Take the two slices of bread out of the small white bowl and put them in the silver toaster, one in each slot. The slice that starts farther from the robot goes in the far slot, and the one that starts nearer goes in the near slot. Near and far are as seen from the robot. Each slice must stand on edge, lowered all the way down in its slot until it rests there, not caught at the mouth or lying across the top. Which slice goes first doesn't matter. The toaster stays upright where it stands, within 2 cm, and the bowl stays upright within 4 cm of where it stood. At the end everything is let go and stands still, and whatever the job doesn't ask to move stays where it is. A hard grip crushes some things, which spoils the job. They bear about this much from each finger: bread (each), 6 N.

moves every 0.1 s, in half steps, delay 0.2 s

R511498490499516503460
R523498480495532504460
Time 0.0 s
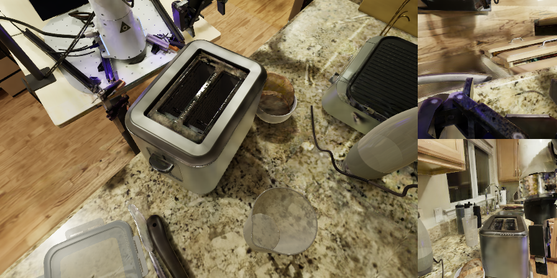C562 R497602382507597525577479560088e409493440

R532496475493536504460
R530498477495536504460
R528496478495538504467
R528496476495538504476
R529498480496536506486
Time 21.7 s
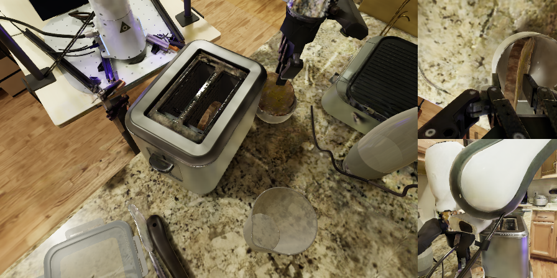C562 R542616353495599490493489401033e449497406

R499496490
R499498490
R501498491
R501496489
R500496487
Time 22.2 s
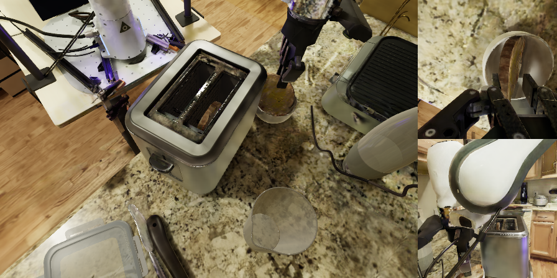C562 R542614349495599490493489401033e449497405

R500494487
R501496491e506500506
R501500496e507500508
R501502504
R501500502502500499480
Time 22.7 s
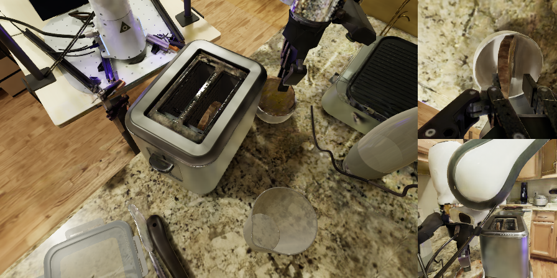C562 R542613346495599489493489401033e450497405

R497500499502500499480
R501500502500500500484
R501500502500500500493
hold
hold
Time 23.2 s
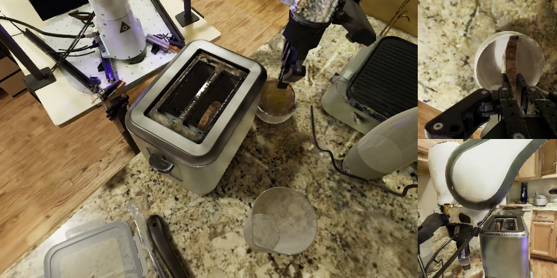C562 R542614347495599490493490401013e450497405

hold
R499492498
R499482498
R501464497504500499500
R501452497508500499500
R504440494511500501500
R508434493511500501500
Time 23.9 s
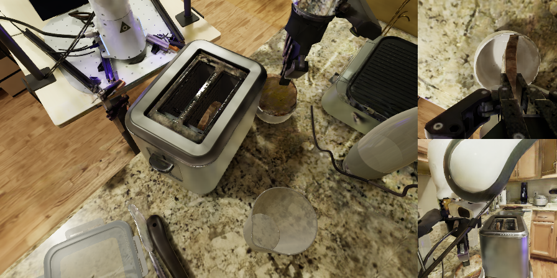C562 R542609346495600491493491401013e449497406

R513440494508500499500
R513448496506500500500
R508474497
R504492501
R502506499
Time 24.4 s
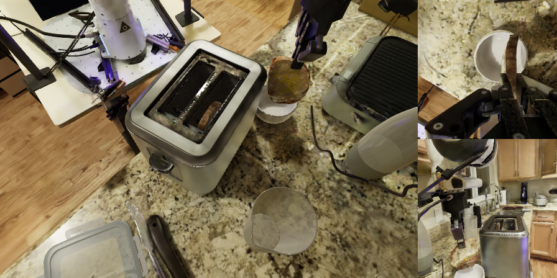C562 R544594344496600498493498400013e448496406

hold
hold
hold
hold
hold
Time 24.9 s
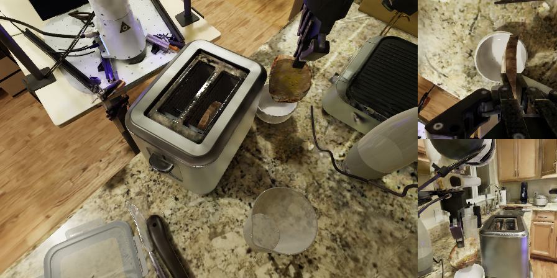C562 R545594344495600498493498400013e448496406

R499472509503490501500
R500446519504480501500
R494416527506472500500
R488410527506466500500
R479408520505466503500
R473408513505466503500
R456414502507464502500
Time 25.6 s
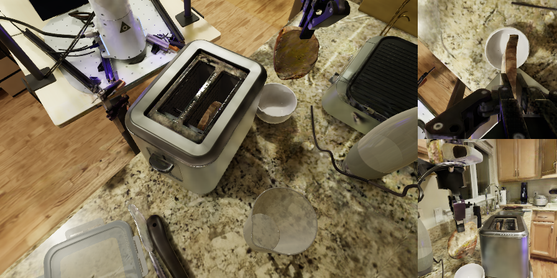C562 R543578349495600501516502401013e444494410

R443422494506464500500
R437444481506470500500
R440464478504474501500
R450480477504478501500
R447486473504476501500
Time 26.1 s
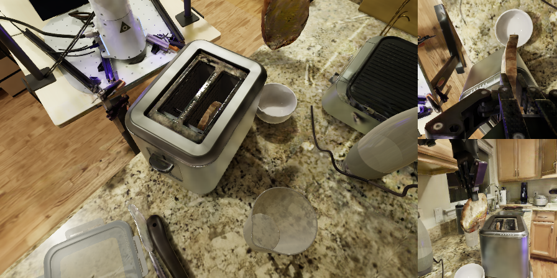C562 R530558348493600503545506411013e438492415

R440488472504474501500
R440492472504478501500
R441500469504478499500
R441504469503474501500
R442506466503476501500
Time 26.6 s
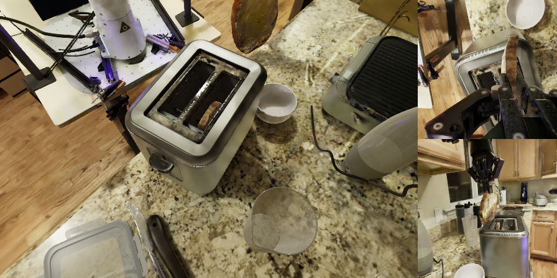C562 R516554341491599506564510424013e433491417

R445508468503478501500
R444510470504476499500
R444510470502478499500
R466506482500488500500
R477506489501492502500
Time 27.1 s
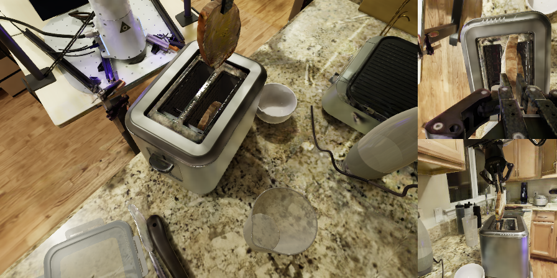C562 R501556332489599507579513440013e430491418

R477506487500494500500
R469506483500496500500
R475506487500496500500
R483506493500496500500
R485506492
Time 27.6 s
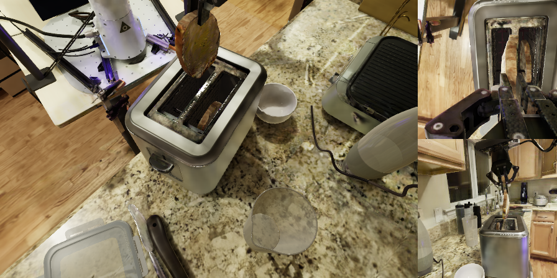C562 R494557329489599507583513445013e428491418

R484504491500496500500
R487504494
R487504494
R487504494500498500500
R492502496
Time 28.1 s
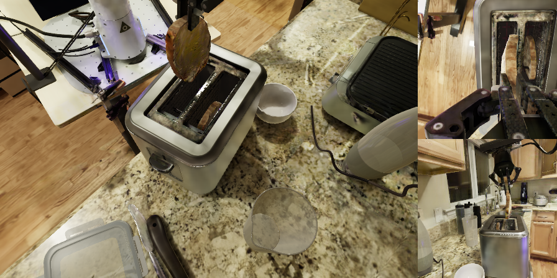C562 R491558327488599507584514448013e428491418

hold
hold
hold
R500512500
R503522501
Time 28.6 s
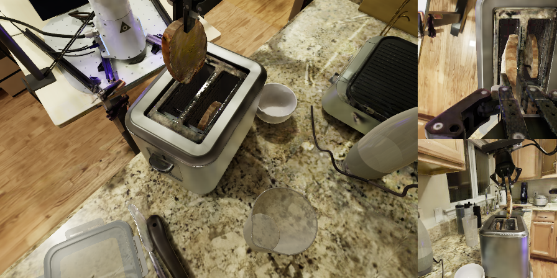C562 R490558326488599508585514449013e427491418

R503530501497500499500
R500530500
R498534501
R500540500
R499552498
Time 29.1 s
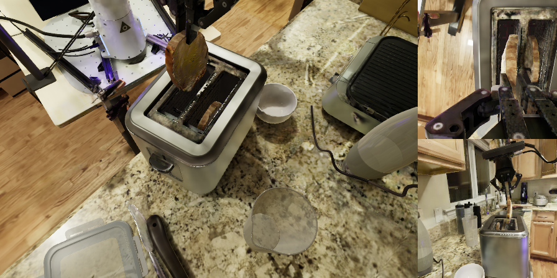C562 R490564327489599506585513449013e427490419

R499558498
R499560498
R501552497
R501534497
R501526496
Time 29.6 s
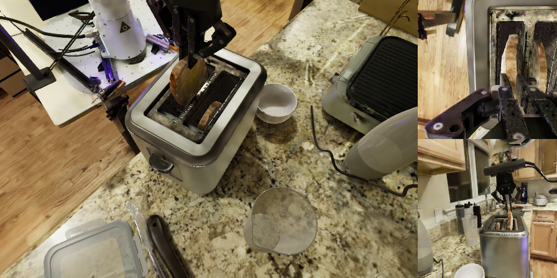C562 R490578327489599506585513449013e427491418

R499524498
R499528498
R501524497
R501516497
R499514498
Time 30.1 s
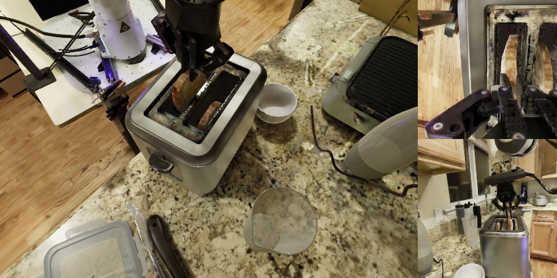C562 R490585327489599506585513449013e428491417

R499512498
R499512498
R501514497
R501512497
R501508496
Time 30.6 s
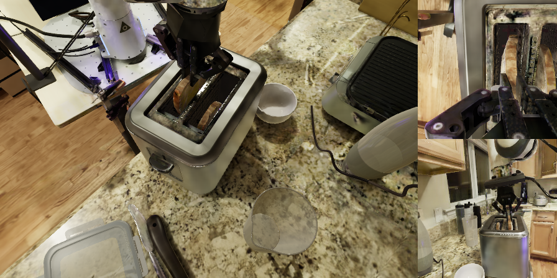C562 R490588327489599506585513449013e428491417

hold
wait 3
R499500498500502500507
R500498500500502500507
R500488500500500500505
R501480502
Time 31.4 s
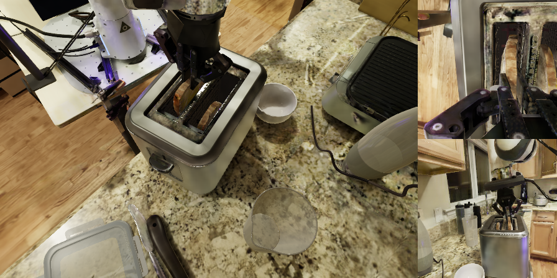C562 R490589326489599506585513448017e429491416

R499468503
R499462503
R499444503502500499540
R499430503502500499540
R499408504502500499538
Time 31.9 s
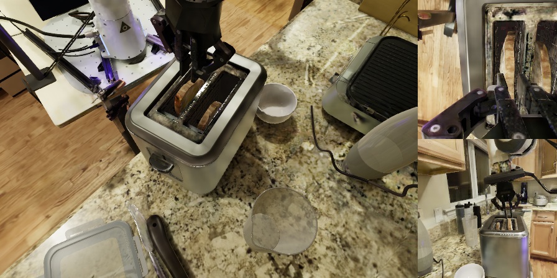C562 R490583326489599506585513448021e428491417

R499398504502500499528
R501436504502500499519
R501482502502500499510
R501514502
R500506500
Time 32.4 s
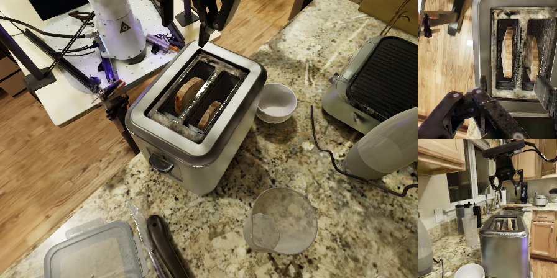C562 R490563326489599507585513448060e427490419

R499496503
hold
hold
hold
hold
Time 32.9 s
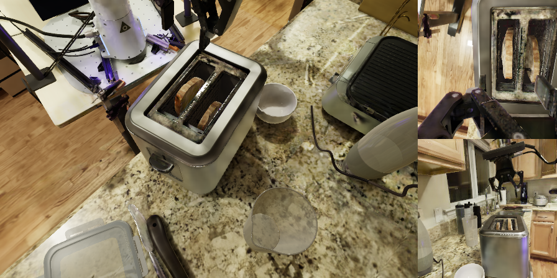C562 R490564326489599507585513448060e427490419

hold
hold
hold
hold
hold
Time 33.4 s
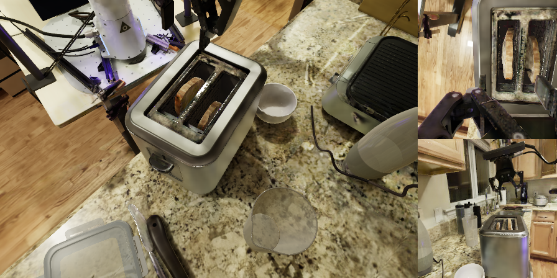C562 R490564327489599507585513448060e427490419

hold
hold
hold
hold
hold
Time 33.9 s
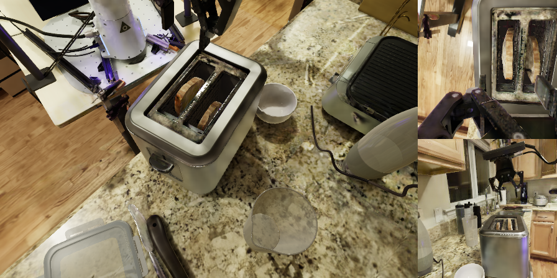C562 R490564327489599507585513448060e427490419

done
